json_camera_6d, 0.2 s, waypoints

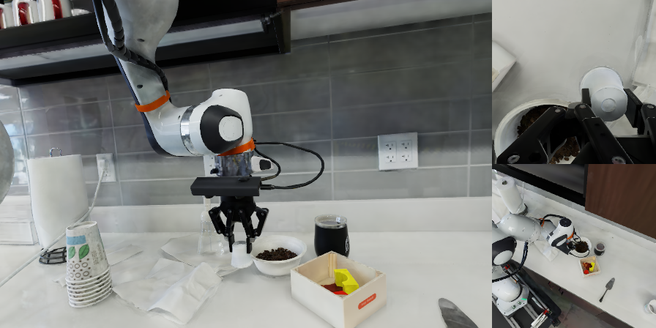R -12 189 590, 7 99 12, -96 3 29, 34. Camera 346, -7 -99 -11
{"arm": {"position": [-0.012, 0.189, 0.590], "rotation": [-0.283, 0.138, -0.949, -0.957, 0.029, 0.290], "gripper": 0.034}}

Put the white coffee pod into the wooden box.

{"arm": {"position": [0.043, 0.154, 0.562], "rotation": [-0.292, 0.123, -0.948, -0.954, 0.034, 0.298], "gripper": 0.000}}
